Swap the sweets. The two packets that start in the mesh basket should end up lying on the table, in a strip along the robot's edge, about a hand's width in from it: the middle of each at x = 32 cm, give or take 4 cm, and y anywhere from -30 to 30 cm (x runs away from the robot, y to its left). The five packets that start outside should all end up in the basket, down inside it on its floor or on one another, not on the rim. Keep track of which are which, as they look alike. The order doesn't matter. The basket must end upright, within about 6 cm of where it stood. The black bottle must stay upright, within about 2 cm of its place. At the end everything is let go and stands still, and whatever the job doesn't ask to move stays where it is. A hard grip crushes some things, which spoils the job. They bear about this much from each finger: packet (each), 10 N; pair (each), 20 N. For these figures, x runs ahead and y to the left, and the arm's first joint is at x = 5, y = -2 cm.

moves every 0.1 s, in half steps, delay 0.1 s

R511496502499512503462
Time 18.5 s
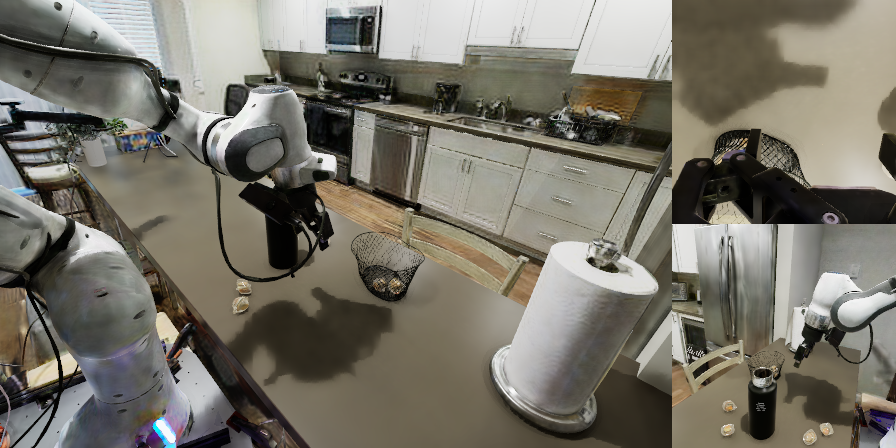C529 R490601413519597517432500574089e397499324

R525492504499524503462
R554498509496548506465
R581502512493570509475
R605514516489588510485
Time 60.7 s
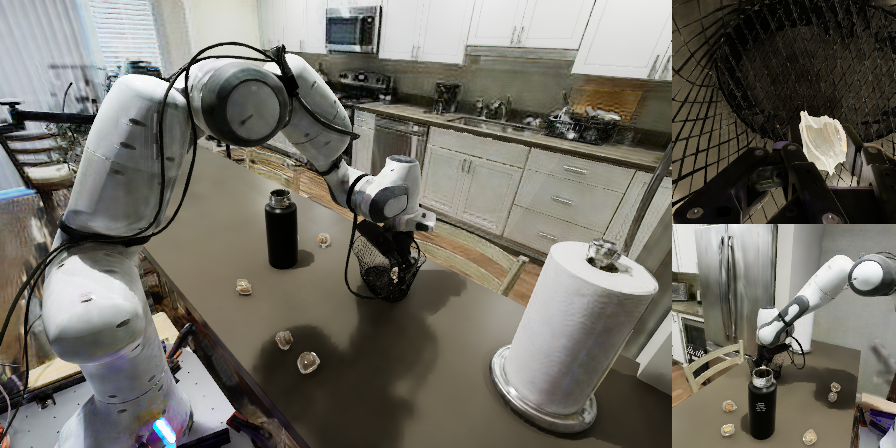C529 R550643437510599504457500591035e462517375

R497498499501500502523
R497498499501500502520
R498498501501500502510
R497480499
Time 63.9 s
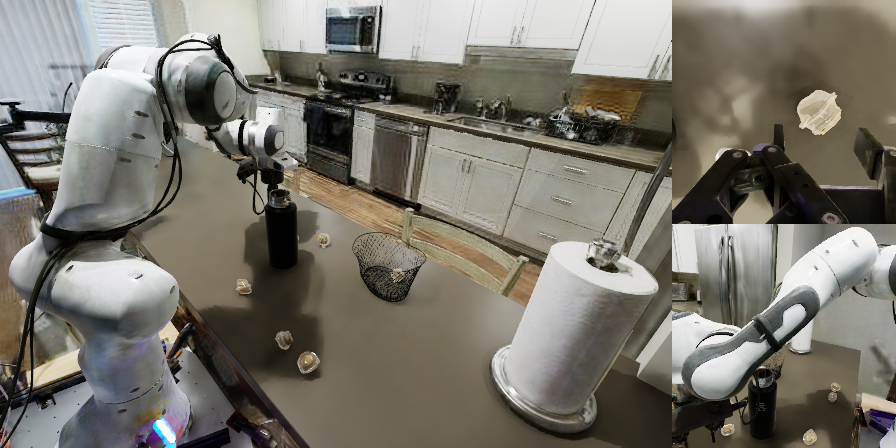C529 R451630500498600498485502599057e433515393

R509512520505506496500
R509512520505506496500
R509512520505504496500
R506514517
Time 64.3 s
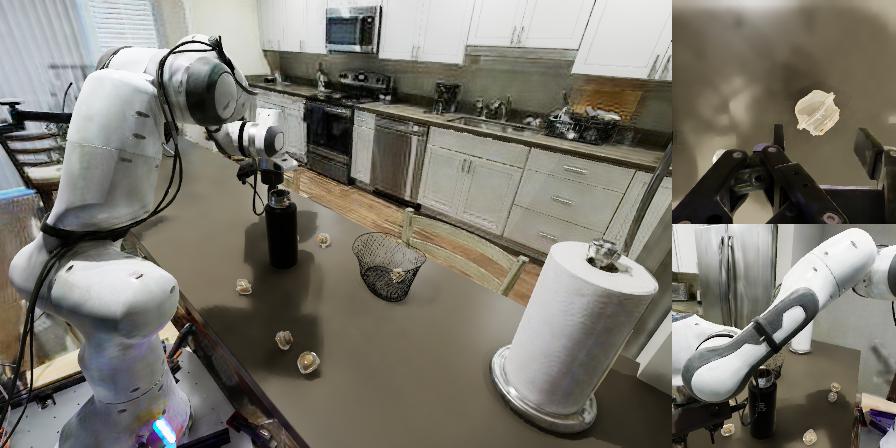C529 R452630501499600499486501599057e433516394

R505512513
R503510508
R502504506
R502498506
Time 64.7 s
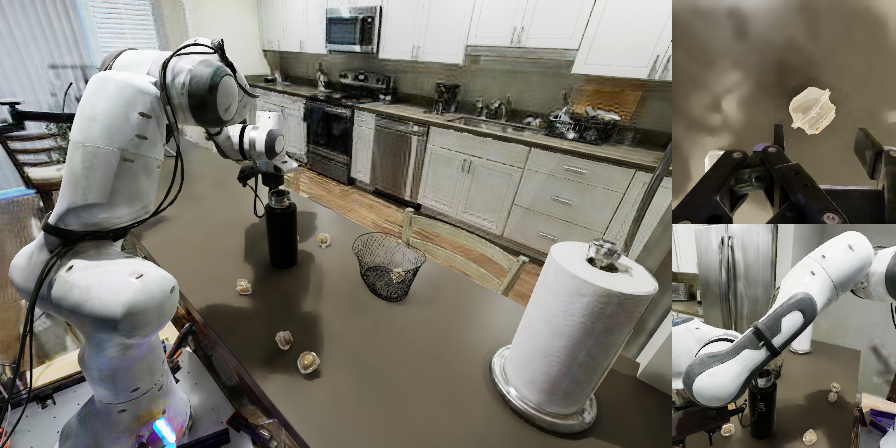C529 R452632502500600500487500599057e434516395

R501496504
R501496502
hold
hold
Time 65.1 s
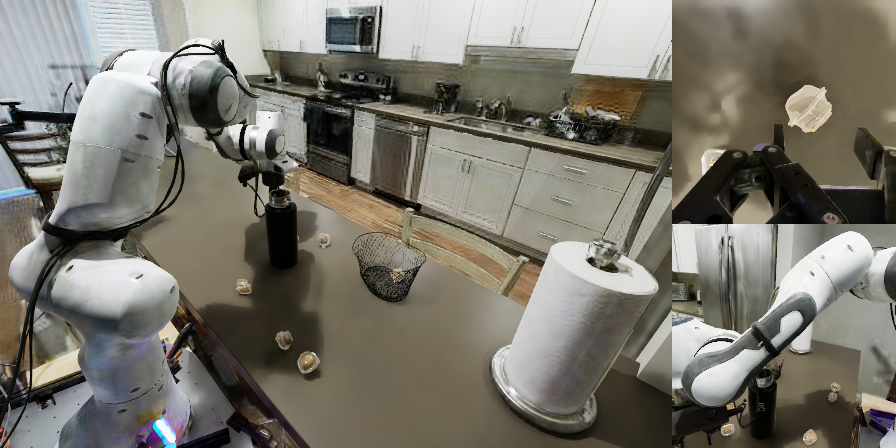C529 R452632503500600501487499599057e434517395

hold
hold
R492520494498500501513
R487540492498500501513
R487560492498500501511
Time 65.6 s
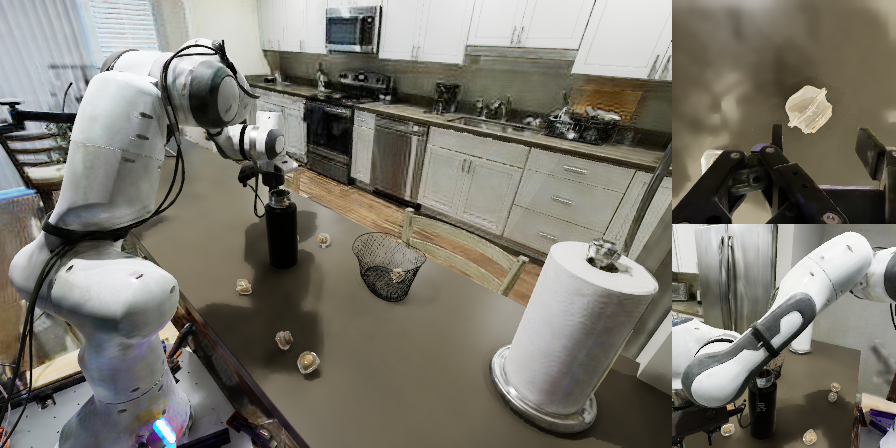C529 R452633503500600500487500599064e434517395

R489574493
R496568495
R499558496
R501534497
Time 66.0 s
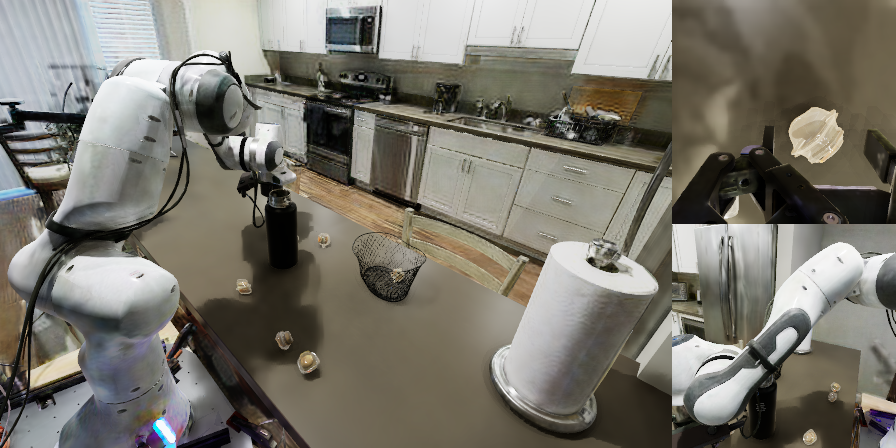C529 R450642502499600499487501599071e435520399

R501516497
hold
hold
R501496497
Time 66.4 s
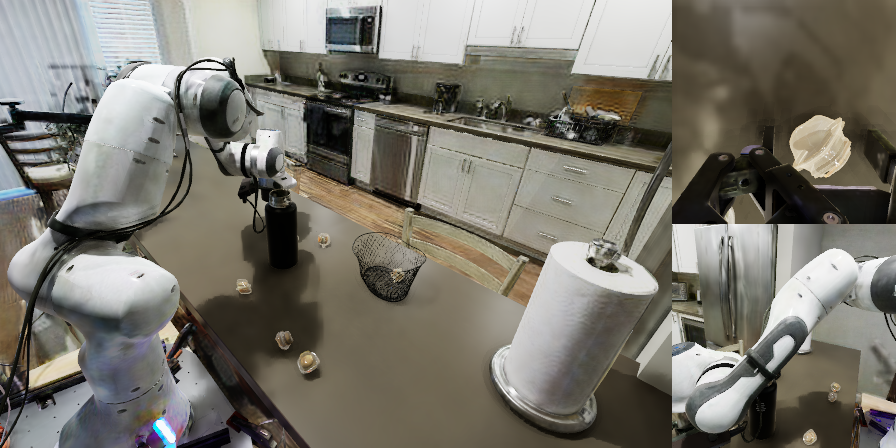C529 R450646502499600499487501599071e435522400

R501498497
R501498496
R500498494
R499498492
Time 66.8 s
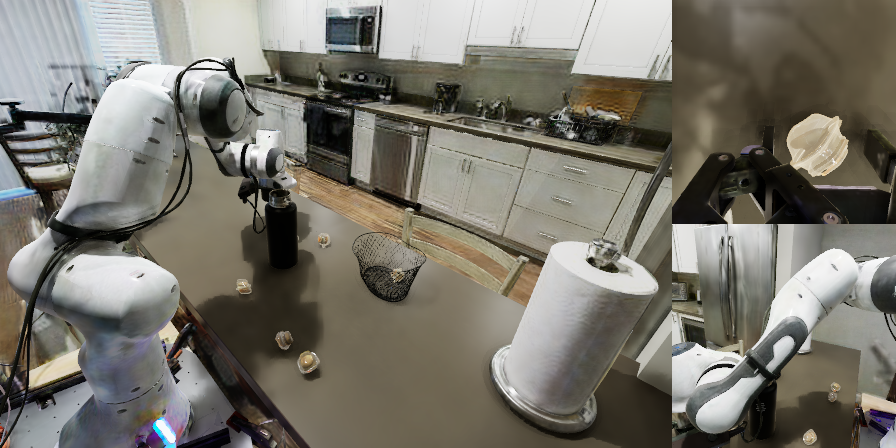C529 R451646503499600500487500599071e435522400

R499496492
R498494494
R499492496
R499494498
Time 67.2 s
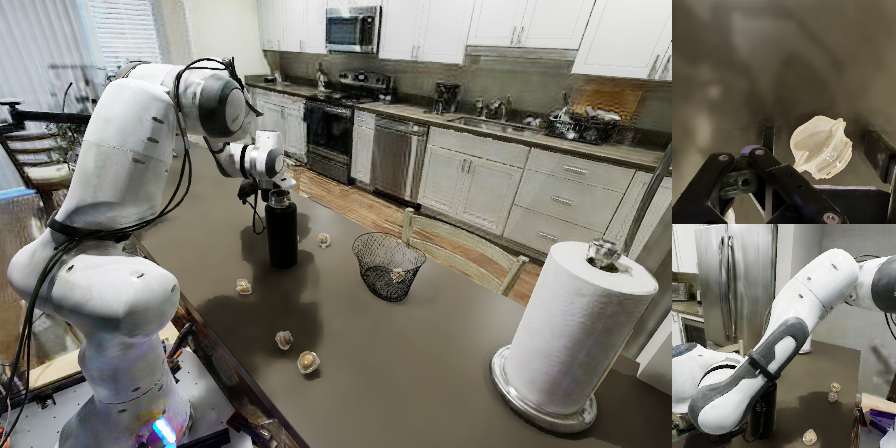C529 R450646502499600500487500599071e435521400

hold
hold
hold
hold
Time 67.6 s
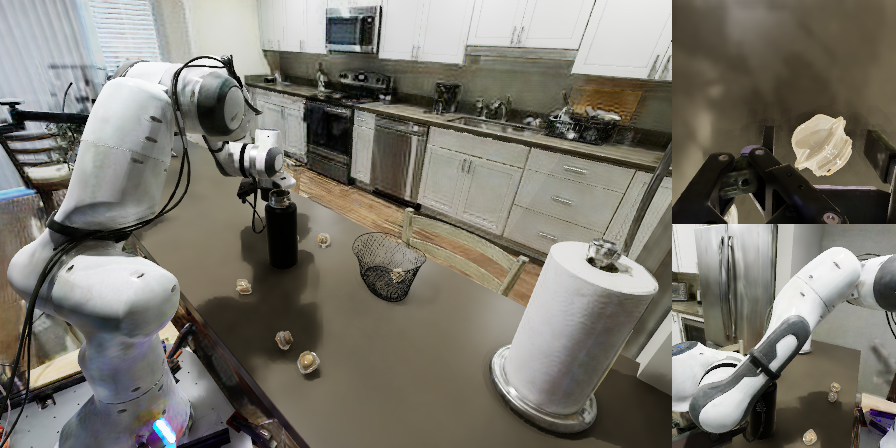C529 R450645502500600500487500599071e435521399

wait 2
R500500500500500500466
R500500500500500500466
R500500500500500500469
R500500500500500500479
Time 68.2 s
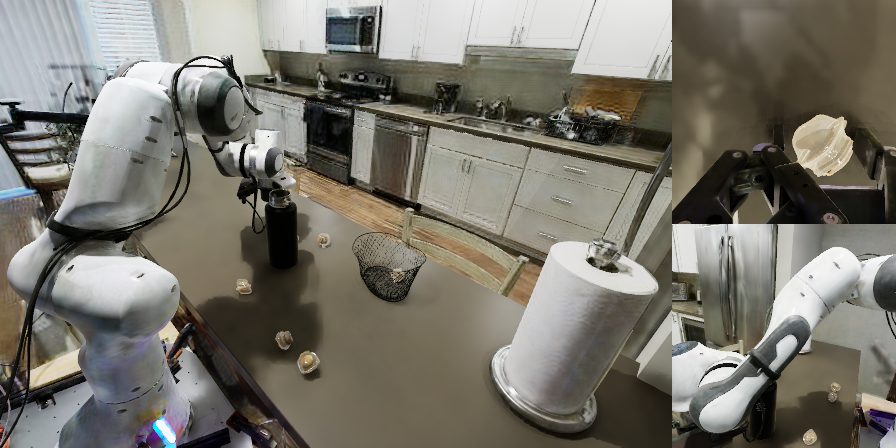C529 R450645502500600500487500599052e435521399

R500500500500500500489
hold
R507482502
R513466502
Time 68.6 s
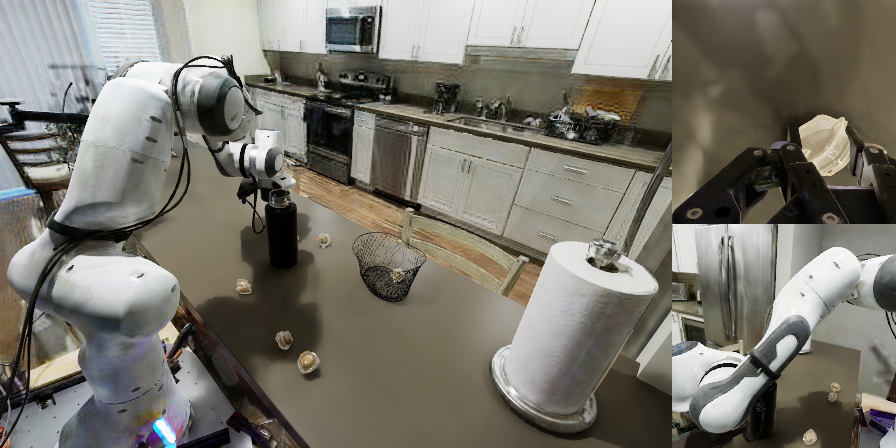C529 R451645502500600500487500599036e435521399

R535432498
R555402494
R572390481
R583390471
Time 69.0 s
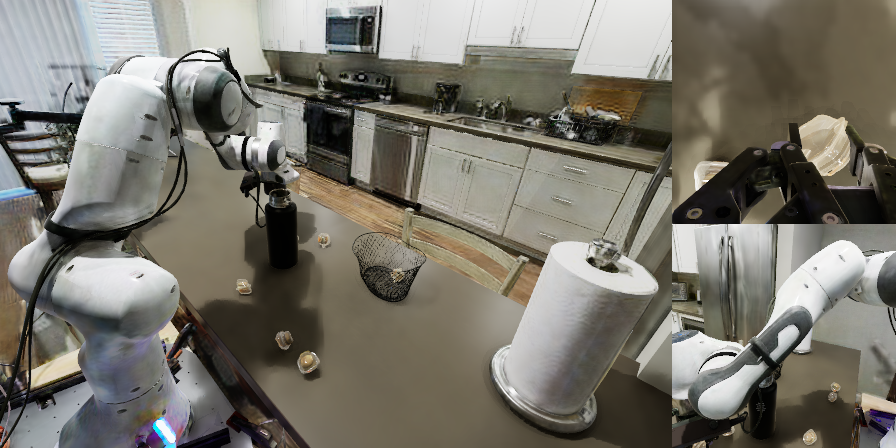C529 R456637502502600501489499599036e435518396

R572412469496496506500
R553434471496496506500
R523464481496496508500
R501482491497496510500
